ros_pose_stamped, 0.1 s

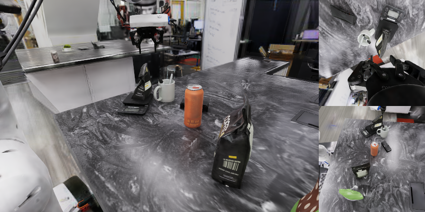R 597 218 248, 24 25 -94, -72 69 0, 64. Camera 21 -360 377, 66 60 -45, 66 -75 -3
pose: {position: {x: 0.5973, y: 0.2183, z: 0.2475}, orientation: {x: -0.388, y: 0.905, z: 0.068, w: 0.159}}
gripper: {position: 0.0643}

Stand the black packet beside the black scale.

pose: {position: {x: 0.5947, y: 0.2300, z: 0.2388}, orientation: {x: -0.351, y: 0.931, z: 0.037, w: 0.094}}
gripper: {position: 0.0642}
